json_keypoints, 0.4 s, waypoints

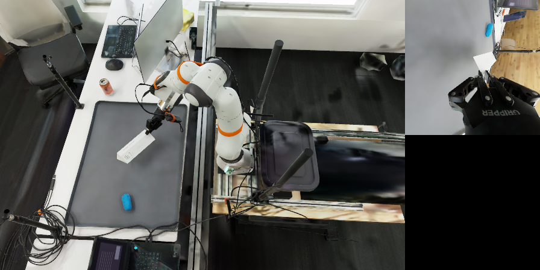R -477 103 115, -52 -66 -54, -36 -40 84, 15. Camera -118 -581 1463, -3 46 -89, 100 6 0
{"arm": {"points": [-414.0, 182.9, 179.2, -470.2, 110.1, 100.2, -482.8, 96.3, 129.6]}}

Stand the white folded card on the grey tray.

{"arm": {"points": [-433.3, 137.2, 135.4, -500.4, 65.0, 66.2, -507.7, 57.9, 83.5]}}
